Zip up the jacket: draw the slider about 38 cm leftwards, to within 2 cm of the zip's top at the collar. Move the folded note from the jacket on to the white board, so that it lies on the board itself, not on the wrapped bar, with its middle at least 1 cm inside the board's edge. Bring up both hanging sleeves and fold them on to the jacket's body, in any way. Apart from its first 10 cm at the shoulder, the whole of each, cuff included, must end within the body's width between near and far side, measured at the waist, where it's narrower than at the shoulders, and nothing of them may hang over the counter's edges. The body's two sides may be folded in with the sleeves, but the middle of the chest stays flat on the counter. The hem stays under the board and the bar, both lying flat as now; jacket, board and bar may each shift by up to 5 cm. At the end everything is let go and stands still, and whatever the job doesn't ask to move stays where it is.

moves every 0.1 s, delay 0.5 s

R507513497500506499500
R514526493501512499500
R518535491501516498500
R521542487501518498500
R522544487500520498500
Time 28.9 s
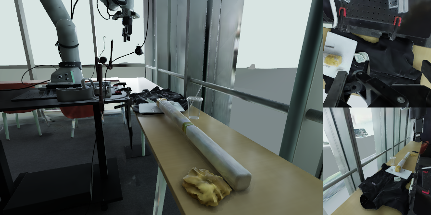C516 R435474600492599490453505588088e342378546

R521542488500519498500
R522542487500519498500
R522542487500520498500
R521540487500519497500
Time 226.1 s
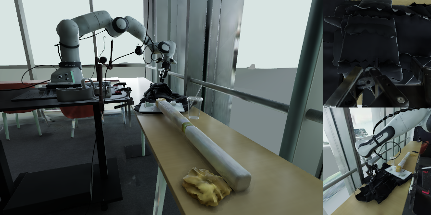C516 R501554637474595482475511596057e420449592

R500485504501506496500
R500470508502513493500
R499463514503519490493
R495461519505522490493
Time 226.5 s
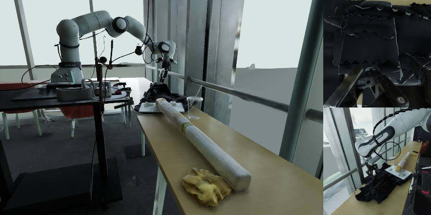C516 R501554637474595482474511596057e420447592

R491471519504524491494
R489483518504526493500
R489494518503527494500
R491500519503527495500
R493503521503527495500
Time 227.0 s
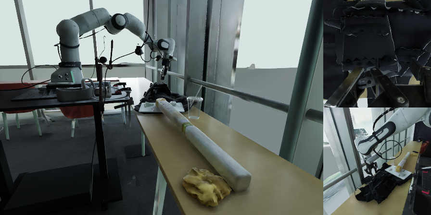C516 R503545640480597486489512599050e418441593

R494503523503527495500
R494502524503527494500
R495501525503527494500
R495501525503527494495
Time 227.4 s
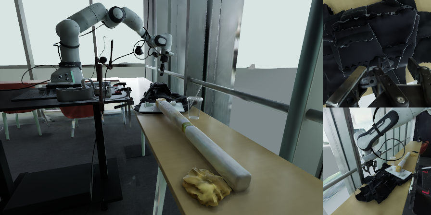C516 R500541646485598492518511598049e414432594

R495501525503527495495
R495501525503528495500
R495501525503528495500
R496502525503527494500
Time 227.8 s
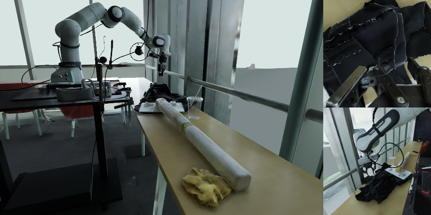C516 R499542652488599495541510591049e411431597

R496503525503527494500
R496504524503527494500
R496506524503527494500
R497508522503527495500
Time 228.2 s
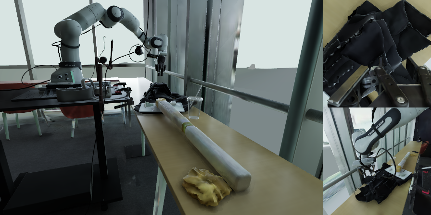C516 R497542659493600498564507576044e408431600

R498510522503527495500
R500514521503526494494
R501518521503525494494
R500530524503520494495
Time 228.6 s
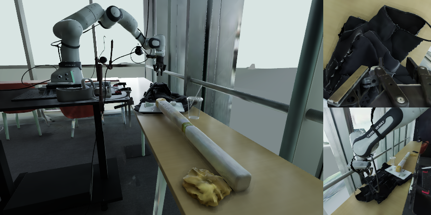C516 R495542665498600499582502557044e405431603

R500540526503516495500
R502546524503512495500
R505545521503509496500
R507541518503506496500
